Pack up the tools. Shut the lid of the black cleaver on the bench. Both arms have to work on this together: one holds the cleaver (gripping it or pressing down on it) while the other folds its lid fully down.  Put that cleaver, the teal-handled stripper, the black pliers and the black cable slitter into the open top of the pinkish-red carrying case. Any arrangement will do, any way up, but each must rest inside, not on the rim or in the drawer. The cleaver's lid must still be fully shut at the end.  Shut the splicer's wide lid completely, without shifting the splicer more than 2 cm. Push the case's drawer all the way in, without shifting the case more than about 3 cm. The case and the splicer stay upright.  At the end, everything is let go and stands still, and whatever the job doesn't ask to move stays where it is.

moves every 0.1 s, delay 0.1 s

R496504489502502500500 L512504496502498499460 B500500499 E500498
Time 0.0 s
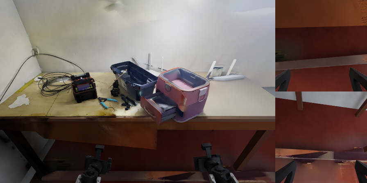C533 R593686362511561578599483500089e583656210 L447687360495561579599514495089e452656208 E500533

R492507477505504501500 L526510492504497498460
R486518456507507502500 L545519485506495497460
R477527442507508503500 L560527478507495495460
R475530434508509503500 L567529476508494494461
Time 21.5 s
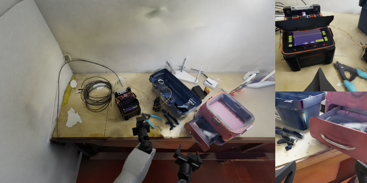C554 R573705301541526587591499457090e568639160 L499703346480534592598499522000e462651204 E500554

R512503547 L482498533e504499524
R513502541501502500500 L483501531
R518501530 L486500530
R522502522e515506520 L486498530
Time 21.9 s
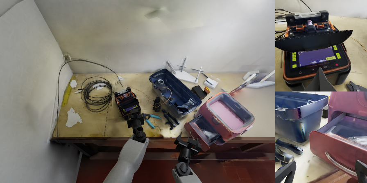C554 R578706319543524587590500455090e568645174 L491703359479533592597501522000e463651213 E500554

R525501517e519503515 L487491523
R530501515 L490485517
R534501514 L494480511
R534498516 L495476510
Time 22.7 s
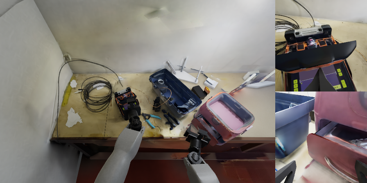C554 R595708330543525587590500456089e577648184 L486695370479539590598501522000e461651221 E500554

R527498512 L488486523491500497500
R522498509 L489490522490500497500
R514498505 L490496521490500497500
R509498502 L492498521490500497500
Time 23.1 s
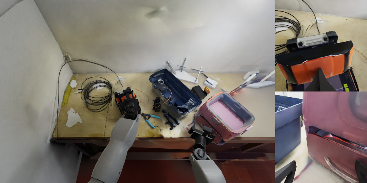C554 R602708333543525587590500456089e580648187 L481691378480551583597501522000e461650229 E500554

R509498502 L493502519490500497500
R509498503 L493506517489500497500
R509499502 L495509514491500497500
R509498502 L496509512492499498500
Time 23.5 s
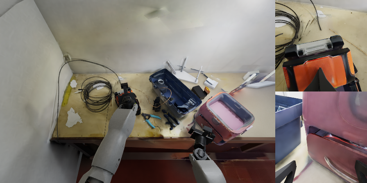C554 R602708333543525587590500456089e581648187 L478693384482563575597501522000e462648238 E500554

R509498502 L498508508494500498500
R508498502 L499507506495500498500
R508499502 L499503503497500499500
R508499502
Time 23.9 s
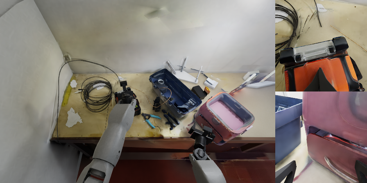C554 R602708333543525587590500456089e581648187 L477696388483569570597501522000e463646244 E500554

R508498502
R508498502
R508498502
R508499502
R508498502
R508498502
R508498502
R508498502
R508498502
R508498502
R508498502
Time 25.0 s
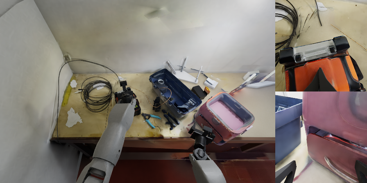C554 R602708333543525587590500456089e581648187 L477696388483570570597501523000e462646244 E500554

R498496497 L501487498502506499500
R488494492 L502473497504512498500
R470493486497497500500 L498461495507519499500
R453491483495492500500 L493457494509523500500
R442496486491482498500 L492468492509526499500
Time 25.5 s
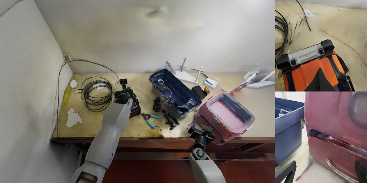C554 R598705332542527587590499456089e581648185 L480687387500566575600496503000e453646241 E500554

R446498492490477497500 L493478491510528499500e428486493
R457496500490474496500 L496484490510530499500e430482497
R468494504490474494500 L497487488511532499500e432477500
R468492508490473494500 L495486489511533499500e438475505
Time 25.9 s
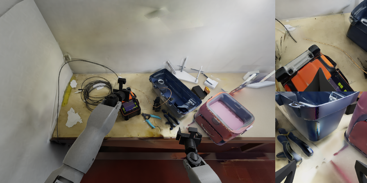C554 R575707329514541590599495487089e587645180 L482680383529558576595493469000e432643239 E500554

R465492511491473495500 L493484492512532499500e446474509
R464491513492473496500 L490485495511527500500e459476512
R466492513492473495500 L488488498509520501500
R466492515491473495500 L495490499506515500500
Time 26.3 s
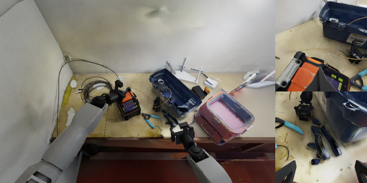C554 R560706331482554582596492526089e601644188 L481677379560547565575496434000e415636241 E500554

R467492516491473495500 L503492496505514499500
R469492519492476495500 L501494498504509500500
R484493517496485495500e509498535 L499495501503504501500
R485496515495486496500 L499496500502503501500
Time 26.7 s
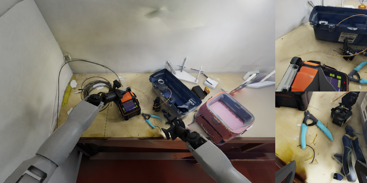C554 R545704336458565564581495559089e611643204 L482675378570542557564498423000e411632244 E500554

R486499508495489497500 L501497499502503500500
R480505507493486496500 L500498499
R489499513497491496500 L500498500
R487498518497489496500 L501497499
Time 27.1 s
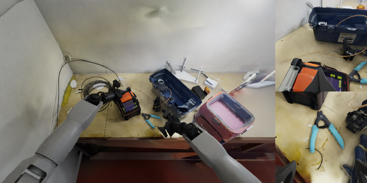C554 R538705338450571550570499571089e612642216 L482675378571541557562499422000e411632245 E500554

R491499514498491496500 L501497500
R485509518496490496500 L500497500
R485515526496490496500 L500498500
R484521523497493497500
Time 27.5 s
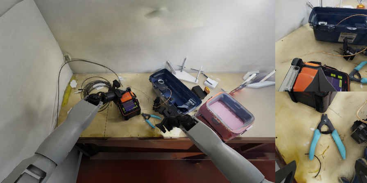C554 R535708343447576539560501580089e611641228 L481675378571542556562500422000e411632245 E500554

R480515522501497499500
R482511512
R486512503
R494509498
